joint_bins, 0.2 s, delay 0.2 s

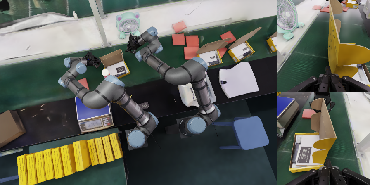R joints -66 -139 -71 -38 131 -66, 742 153 202, 0 71 -70, 99 10 10, 0. L joints -51 -137 -71 -89 46 126, 713 385 148, 18 -75 -64, -97 -23 0, 0. Camera 30 210 1485, 24 -6 -97, -21 -98 1

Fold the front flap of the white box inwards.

129 130 119 138 127 126 0 129 132 120 131 129 129 0
